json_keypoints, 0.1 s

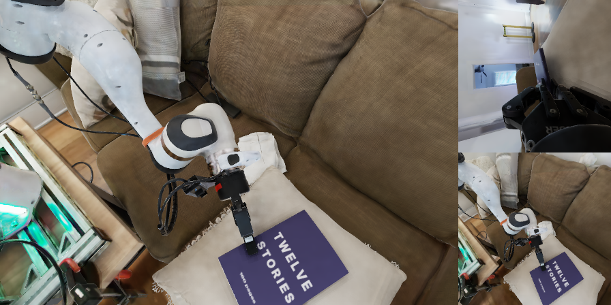R 269 -479 212, -54 -80 -27, 15 22 -96, 19. Camera 231 -527 741, 31 39 -86, 64 -76 -11
{"arm": {"points": [333.2, -383.3, 243.6, 265.8, -483.5, 230.3, 271.7, -475.1, 193.0]}}

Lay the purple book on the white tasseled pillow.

{"arm": {"points": [329.8, -380.8, 246.0, 259.3, -481.6, 241.5, 267.4, -469.8, 188.2]}}
